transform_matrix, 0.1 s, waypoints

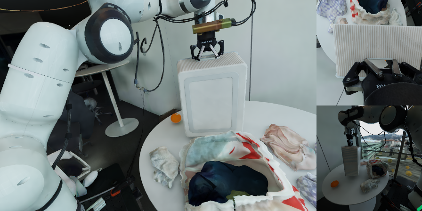R 710 164 393, -1 1 -100, -79 62 1, 70. Camera 188 -392 556, 36 85 -40, 87 -46 -20
matrix: -0.617 -0.787 -0.009 0.710 -0.787 0.617 0.007 0.164 0.000 0.012 -1.000 0.393; gripper: 0.070

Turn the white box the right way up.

matrix: -0.995 -0.097 -0.003 0.710 -0.097 0.995 -0.002 0.168 0.003 -0.001 -1.000 0.392; gripper: 0.088
